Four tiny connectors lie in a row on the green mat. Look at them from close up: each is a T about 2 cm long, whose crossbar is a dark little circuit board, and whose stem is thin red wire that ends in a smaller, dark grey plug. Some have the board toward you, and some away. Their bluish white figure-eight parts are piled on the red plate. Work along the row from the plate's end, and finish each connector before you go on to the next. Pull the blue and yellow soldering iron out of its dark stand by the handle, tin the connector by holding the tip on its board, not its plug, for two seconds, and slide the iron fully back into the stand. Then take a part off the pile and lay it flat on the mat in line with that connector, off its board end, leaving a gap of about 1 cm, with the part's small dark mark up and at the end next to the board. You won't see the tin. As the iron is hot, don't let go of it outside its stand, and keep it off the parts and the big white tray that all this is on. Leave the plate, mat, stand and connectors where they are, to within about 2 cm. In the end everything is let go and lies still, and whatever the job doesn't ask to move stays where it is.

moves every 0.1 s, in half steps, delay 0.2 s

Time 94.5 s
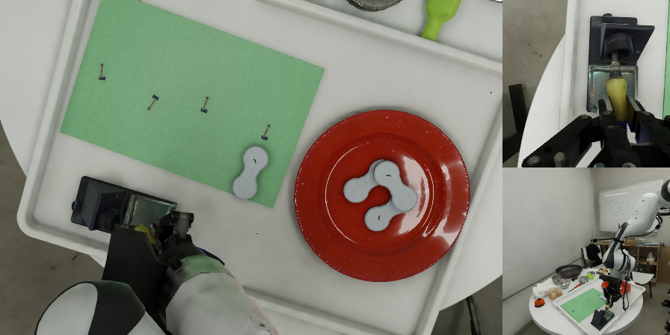C599 R459697199459591511525499597018e488543133

hold
hold
hold
hold
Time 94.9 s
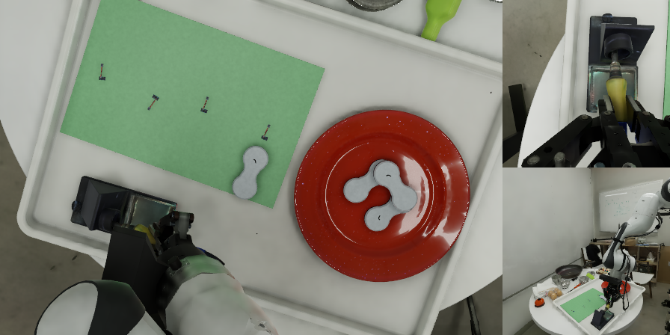C599 R459697199459591511525499597018e488543133

hold
hold
hold
R497498497
R497498497
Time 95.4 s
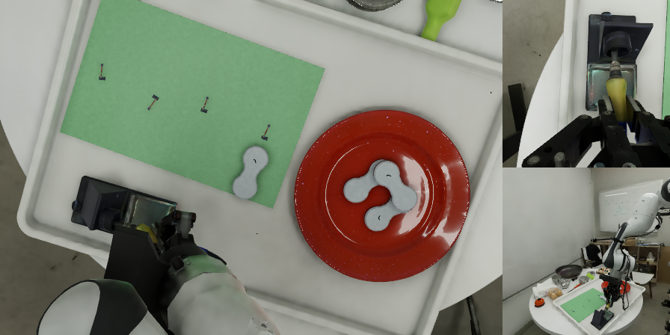C599 R460697199460591512526499597018e487543133

R497498497
R497498497
R497498497
R491498499
R487500500501498502490
R482502502
R479504506501496502490
R477504506
R476506509499496504490
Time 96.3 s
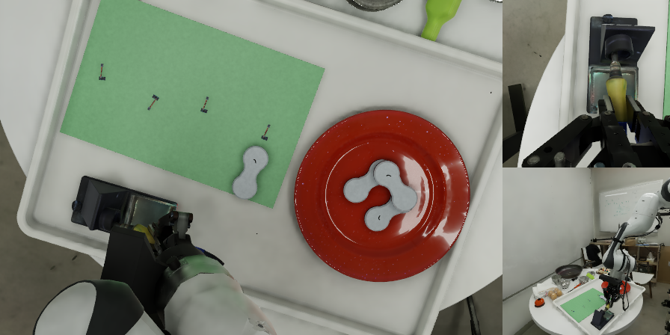C599 R459697199459591511525499597018e487543133

R476508509
R476508511
R476510511
R476508511
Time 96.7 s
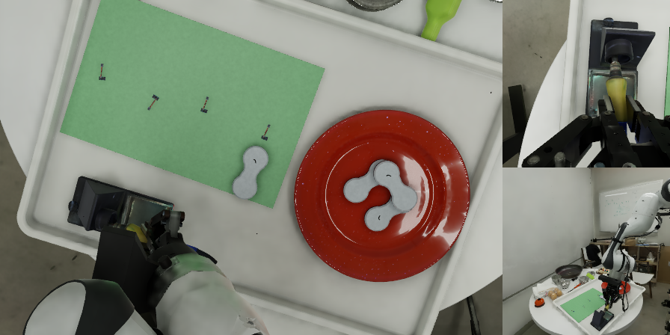C599 R456697199459590511524499597018e486543134

R476508511499498504490
R476508511
R482508509
R486508507
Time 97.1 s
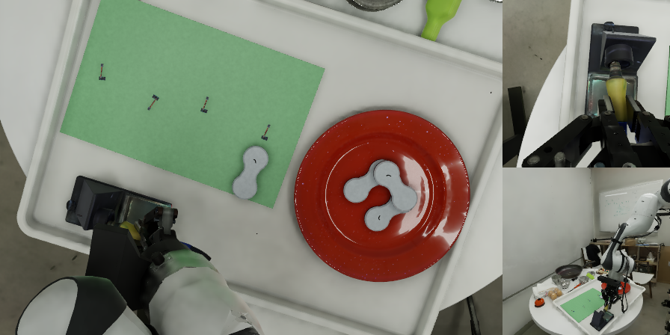C599 R454698200458590511523499597018e486544134

R489506506
R492506507
R492506507
R493504505
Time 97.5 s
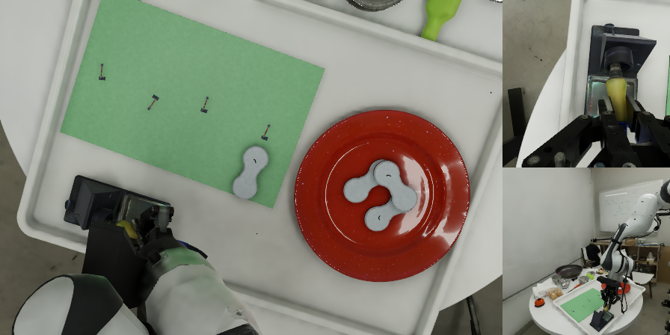C599 R453698200458590511522499598018e485545135

R495504504
hold
hold
hold
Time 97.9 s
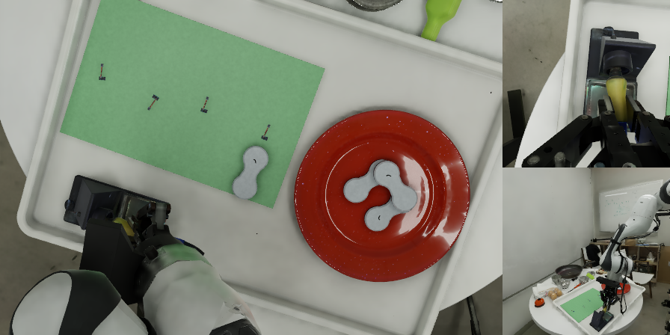C599 R452699201457590511522499598018e485545135

hold
hold
hold
hold
hold
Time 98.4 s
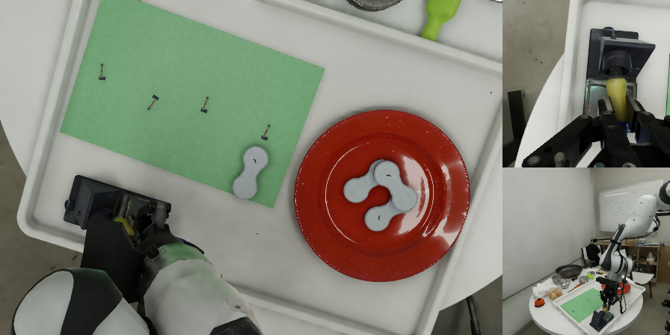C599 R452699201456589511522499597018e486546136

hold
R502500499500498500537
R502500499500498500537
R501500497500500500536
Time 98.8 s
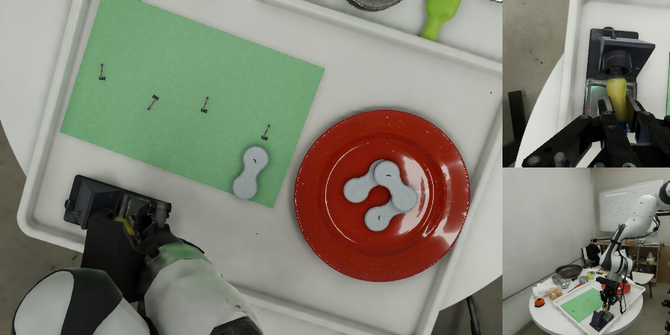C599 R452699201456589510522500597018e486546136

R499500498500500500527
R499500498500500500518
R497500497500500500509
R499500498
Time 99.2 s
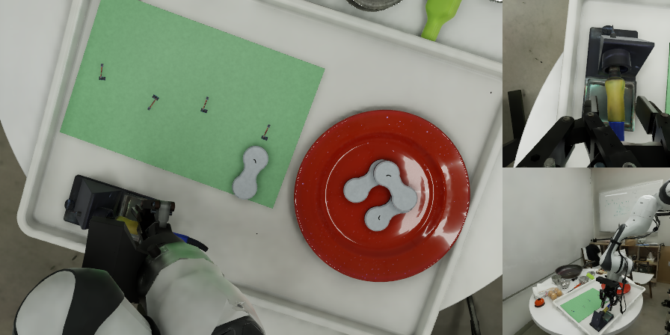C599 R452699201457589510522500597050e486546136

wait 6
R505490496
R509480497
R525454493499498498500
R541426490499496498500
R578416493500466494500
R609414495500440487500
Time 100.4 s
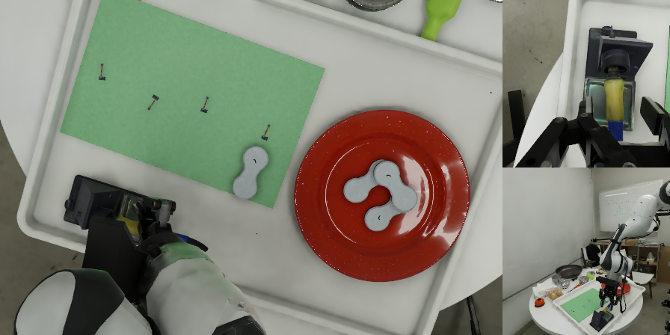C599 R453697202456589510522500598055e486544135

R637438502500410481500
R649466512502390476500
R649490525506376476500
R647506536511370477500
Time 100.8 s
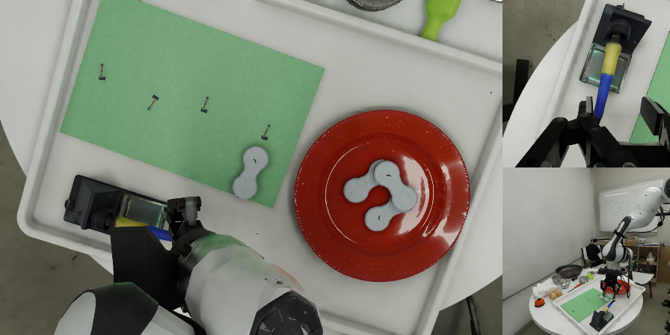C599 R469688202461592497491499600055e489539130

R645518543514366480500
R647524547517364483500
R648526551519364487500
R650522550519362489500
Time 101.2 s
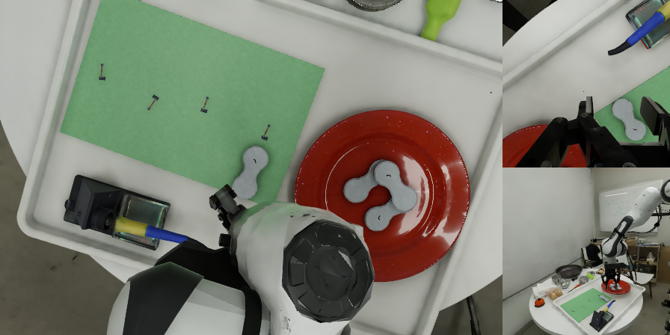C599 R494687205482597482427499568055e493541132

R653520553523362492500
R654518555526362495500
R645516554526366501500
R634516554525372504500
